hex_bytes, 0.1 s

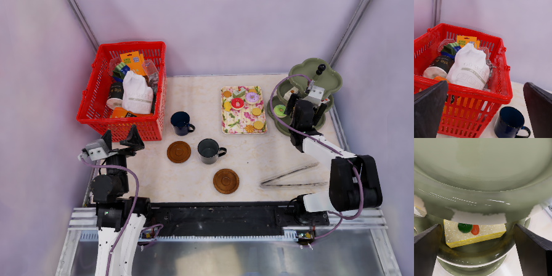R 376 781 577, 46 25 86, 88 -1 -47, 81. L -298 608 375, -15 -31 94, 97 -25 8, 86. Camera 954, -3 87 49, 100 4 0

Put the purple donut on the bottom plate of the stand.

7E683874E7C67EB7FB0D1800800800800800800000
